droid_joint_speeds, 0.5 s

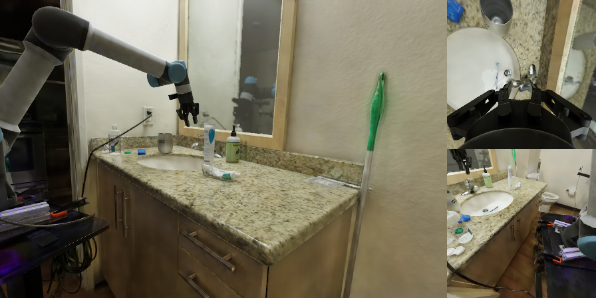R joints -209 -62 75 -122 -87 -99, 732 -231 185, 30 -10 -95, 89 -32 32, 43. Camera -273 -846 222, 91 39 -15, 40 -92 4

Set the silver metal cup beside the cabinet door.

[0.00, 0.00, 0.00, 0.00, 0.00, 0.00, 0.49]
